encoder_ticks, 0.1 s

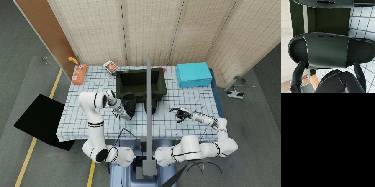R joints 5 -91 70 -52 -29 -74 -31, 273 -231 183, -30 90 32, 85 41 -34, 96, tips -30 71 139, -37 153 142, -34 80 86, -46 80 70, -60 81 55. L joints -120 -54 38 -102 -29 -40 -129, 341 106 198, 81 4 -58, -57 -7 -82, 96, tips 38 70 137, 47 155 140, 45 79 82, 56 80 65, 68 77 50. Camera -99 15 1277, 46 0 -89, -1 -100 -1
2104,1014,2847,1458,1719,1209,1699,96,-30,71,139,-37,153,142,-34,80,86,-46,80,70,-60,81,55,680,1429,2481,886,1718,1594,577,96,38,70,137,47,155,140,45,79,82,56,80,65,68,77,50

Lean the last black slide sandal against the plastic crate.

2104,1014,2847,1458,1719,1209,1699,102,-30,71,139,-37,152,143,-34,80,86,-46,80,70,-60,81,55,636,1480,2494,814,1728,1611,566,102,38,70,137,47,155,140,45,79,82,56,80,65,68,77,50
